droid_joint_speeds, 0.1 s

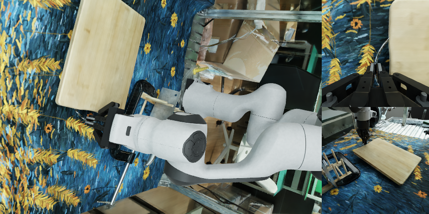R joints -2 27 9 -124 2 152 -31, 566 85 55, 1 9 -100, -17 -98 -9, 5. Camera 1067 -76 634, -81 11 -58, -59 -20 78

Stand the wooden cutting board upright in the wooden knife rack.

[-0.42, -0.56, 0.10, -0.02, 0.72, -0.60, -0.78, 1.00]
